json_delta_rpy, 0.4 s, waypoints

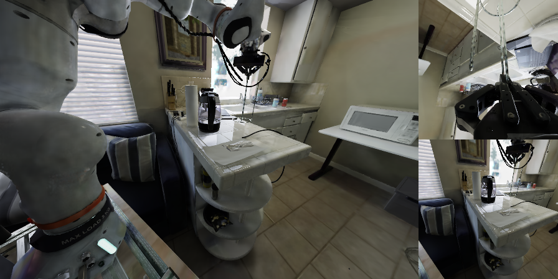R 796 -109 334, 70 16 -70, -24 97 -1, 4. Camera 26 -373 288, 75 51 -42, 57 -82 3

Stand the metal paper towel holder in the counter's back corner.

{"arm": {"position": {"x": -38.0, "y": -160.8, "z": 0.7}, "rotation": {"roll": 0.5, "pitch": 0.0, "yaw": -23.0}, "grip": 0.01}}
